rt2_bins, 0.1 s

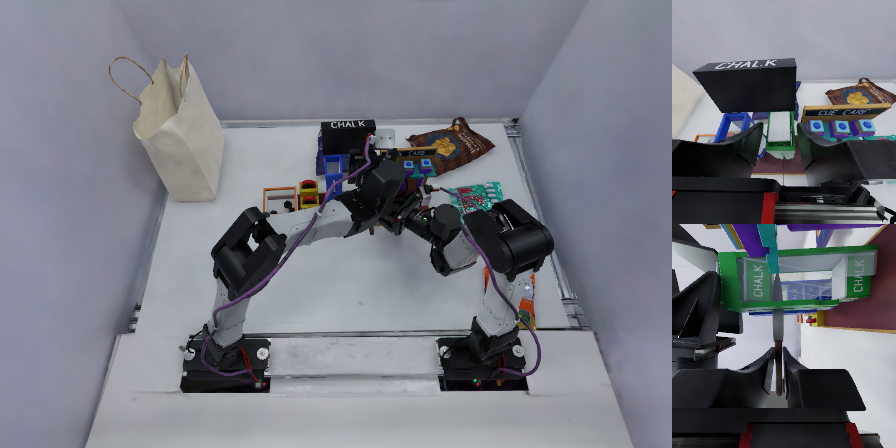R 335 -57 142, 64 77 -3, -4 0 -100, 12. L 427 -38 221, 99 7 -16, 6 -100 -5, 52. Camera -171 40 954, 49 0 -87, -1 -100 0

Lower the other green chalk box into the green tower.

0 128 128 128 128 128 128 255 128 128 127 128 128 128 88
